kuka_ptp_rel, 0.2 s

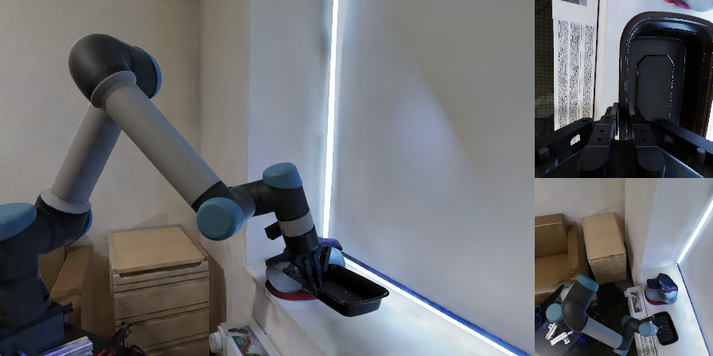R joints -254 -60 106 -153 -77 -128, 366 -569 192, 30 -20 -93, 78 -52 36, 9. Camera -384 -817 548, 88 45 -13, 45 -89 2

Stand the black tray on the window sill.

PTP_REL {A1 2.05, A2 7.12, A3 -9.28, A4 1.29, A5 -1.53, A6 5.11}
GRIP(0.1)
